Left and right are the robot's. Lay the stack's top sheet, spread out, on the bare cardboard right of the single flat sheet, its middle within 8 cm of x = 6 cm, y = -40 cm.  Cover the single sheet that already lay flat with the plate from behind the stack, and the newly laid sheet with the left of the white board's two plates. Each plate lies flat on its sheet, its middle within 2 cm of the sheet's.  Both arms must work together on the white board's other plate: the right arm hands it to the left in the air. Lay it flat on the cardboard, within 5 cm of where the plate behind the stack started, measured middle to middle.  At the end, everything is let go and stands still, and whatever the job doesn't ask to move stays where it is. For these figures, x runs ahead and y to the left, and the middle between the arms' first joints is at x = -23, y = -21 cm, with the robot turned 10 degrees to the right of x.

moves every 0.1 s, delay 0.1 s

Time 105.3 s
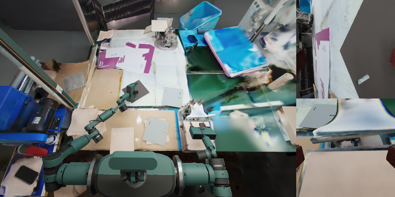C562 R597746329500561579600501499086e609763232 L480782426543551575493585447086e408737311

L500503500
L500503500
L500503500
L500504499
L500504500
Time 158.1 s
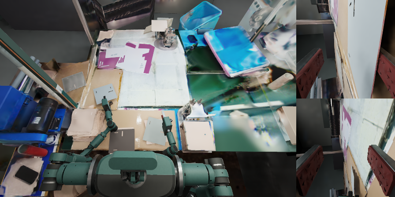C562 R535754350479522595505598479045e588763224 L409780394467529590510596472066e395766267

L500500500500500500520
L500500500500500500505
hold
hold
hold
L499504502495500498500
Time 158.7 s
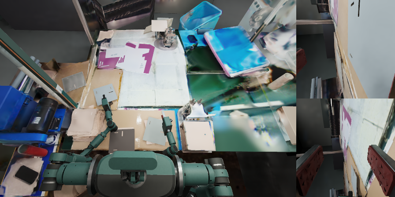C562 R535754350479522595505598479045e588763224 L409780394467529590510596472086e396766268

L499507503490500496500
L499507504489500495500
L499507504490500495500
L501505499490500496500
L503503494489500496500
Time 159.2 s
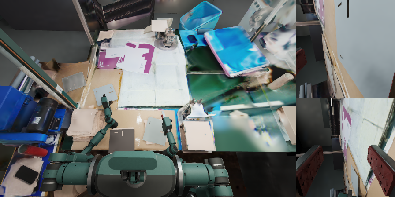C562 R535754350479522595505598479045e588763224 L409783395470548583516588455086e398765271

L503501495494500497500
L502499496
L502499495
L502499494
L502499494
